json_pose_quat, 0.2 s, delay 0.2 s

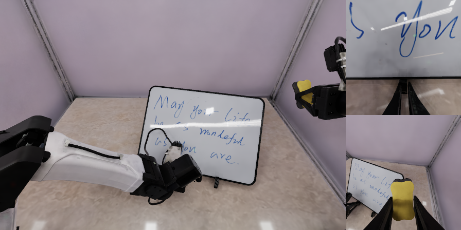R 276 -329 335, 88 17 -45, 19 -98 1, 37. L 250 2 32, 66 -16 -73, -24 -97 -1, 13. Camera -86 2 583, 76 0 -65, 0 -100 -1
{"right": {"position": [0.276, -0.329, 0.335], "rotation": [0.048, -0.848, -0.083, -0.522], "gripper": 0.037}, "left": {"position": [0.250, 0.002, 0.032], "rotation": [0.040, 0.925, -0.112, 0.362], "gripper": 0.013}}

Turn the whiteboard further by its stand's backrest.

{"right": {"rotation": [0.049, -0.847, -0.084, -0.523], "gripper": 0.000}, "left": {"position": [0.244, -0.027, 0.031], "rotation": [-0.027, 0.924, 0.023, 0.380], "gripper": 0.000}}
